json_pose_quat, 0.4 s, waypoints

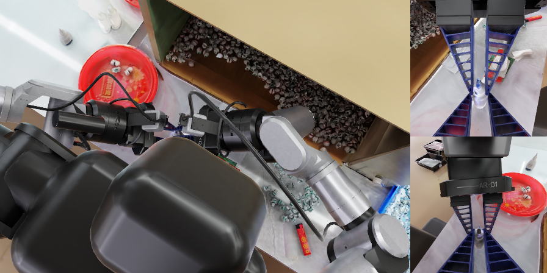R 219 116 122, -38 74 -56, 89 46 0, 16. L 217 120 84, 40 -70 -59, -87 -49 0, 26. Camera 87 -45 1139, 15 10 -98, 54 -84 0
{"right": {"position": [0.219, 0.116, 0.122], "rotation": [0.403, -0.461, -0.752, -0.244], "gripper": 0.016}, "left": {"position": [0.217, 0.120, 0.084], "rotation": [0.228, 0.770, -0.448, 0.392], "gripper": 0.026}}

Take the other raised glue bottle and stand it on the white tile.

{"right": {"gripper": 0.012}, "left": {"position": [0.217, 0.120, 0.085], "rotation": [0.228, 0.770, -0.449, 0.392], "gripper": 0.017}}
